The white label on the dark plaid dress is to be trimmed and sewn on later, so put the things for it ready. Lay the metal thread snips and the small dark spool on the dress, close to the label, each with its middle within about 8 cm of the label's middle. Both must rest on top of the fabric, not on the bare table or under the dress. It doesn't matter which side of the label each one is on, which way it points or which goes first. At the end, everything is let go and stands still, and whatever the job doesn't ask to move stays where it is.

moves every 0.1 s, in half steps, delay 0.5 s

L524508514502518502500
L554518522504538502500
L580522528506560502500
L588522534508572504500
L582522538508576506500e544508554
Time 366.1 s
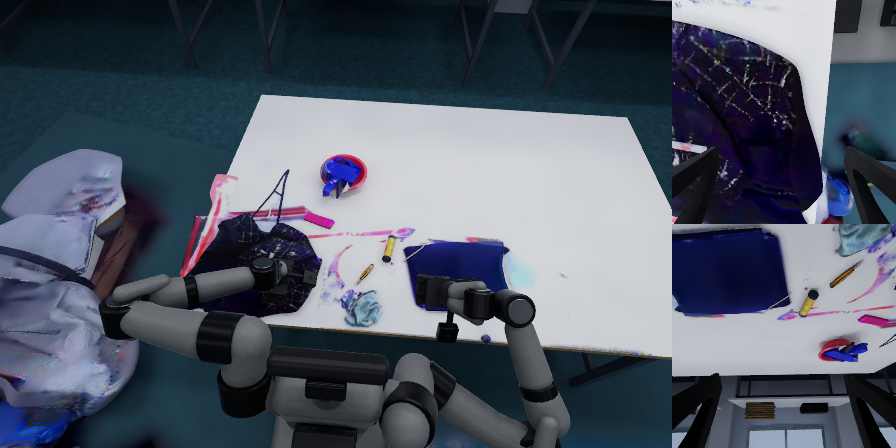C557 R564722349501584555400498506089e598716262 L461767365502600503491504401089e400682316

L580522532508578506500e544506550
L574518532510576506491
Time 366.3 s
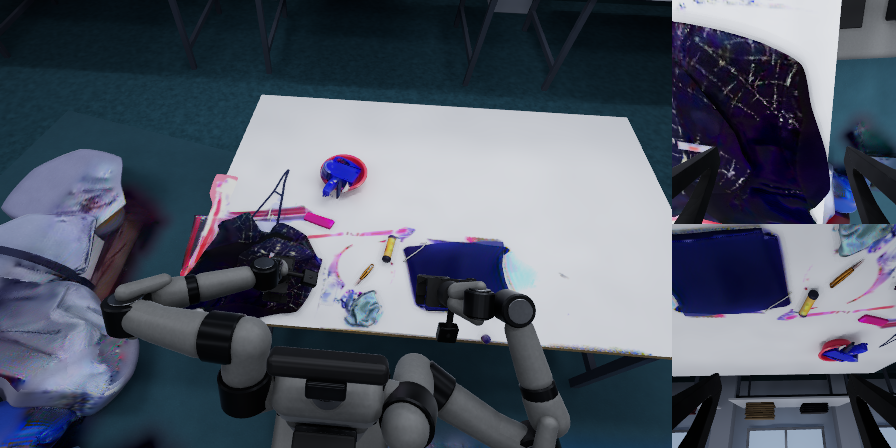C557 R564722349501584555400498506089e598716262 L464768368501600506480506402089e401683319

L572520530510576506491
L570522528508576506488
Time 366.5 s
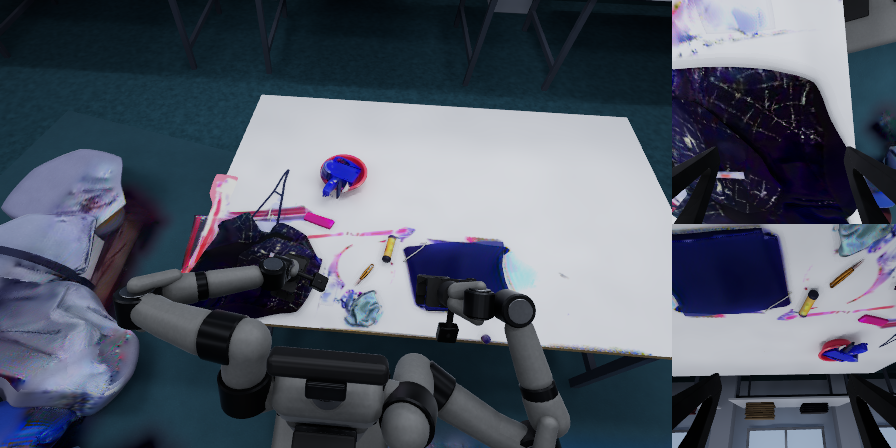C557 R564722349501584555400498506089e598716262 L472770372501600509456509411089e405685324

L572520530510576504493
L576518532510576504488
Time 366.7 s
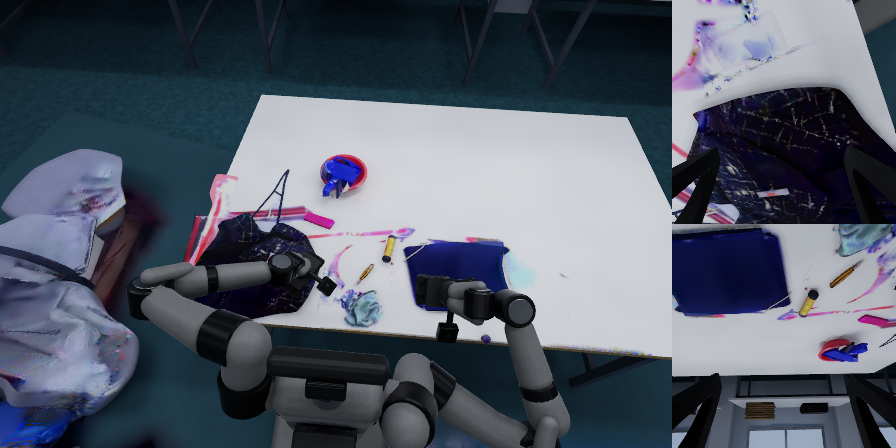C557 R564722349501584555400498506089e598716262 L480773376502599512433510426089e409686328

L576522530510576504492
L580526530510576504487
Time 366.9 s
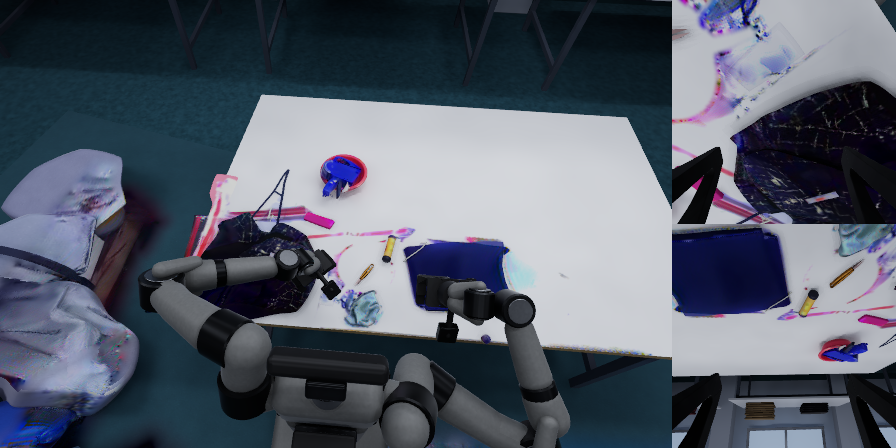C557 R564722349501584555400498506089e598716262 L487775380503599515416511448080e413688333

L580530528510576504492
L586538528508576504486
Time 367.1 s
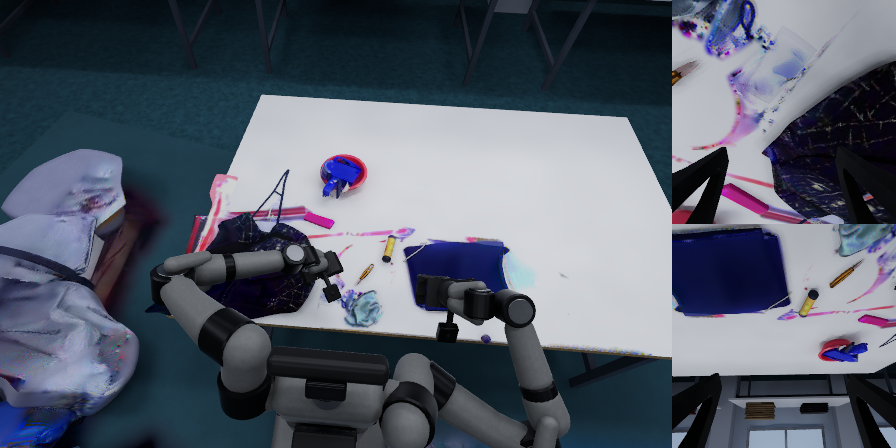C557 R564722349501584555400498506089e598716262 L493777383505598517404510472073e418690337

L588546528508576504490
L582556518504556504494
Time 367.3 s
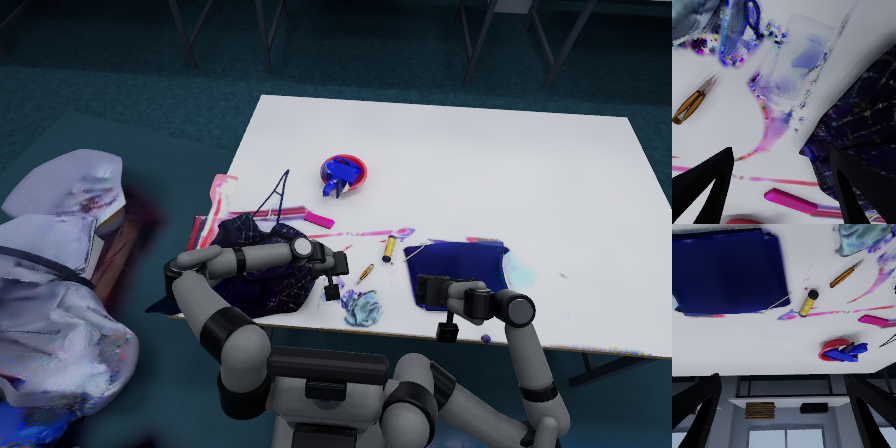C557 R564722349501584555400498506089e598716262 L500779387508598519400508499064e424692341

L576558508500536502500
L558550502498518500500
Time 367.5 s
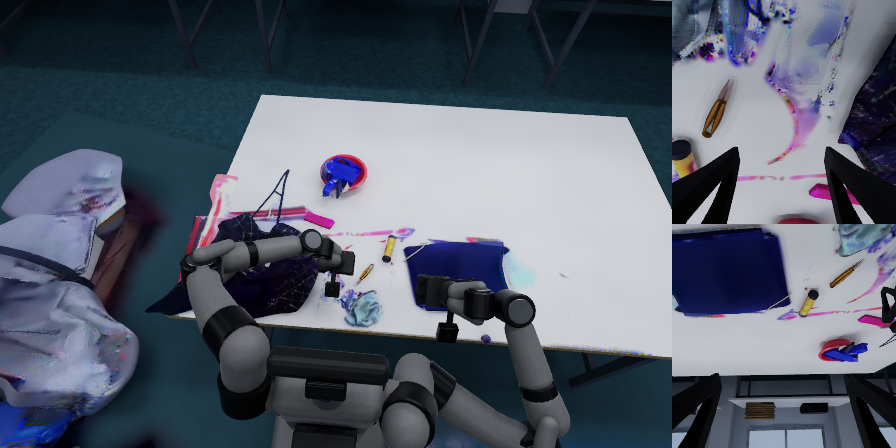C557 R564722349501584555400498506089e598716262 L506781392511597522404505526056e432694345

L542542498498508500500
L524524494
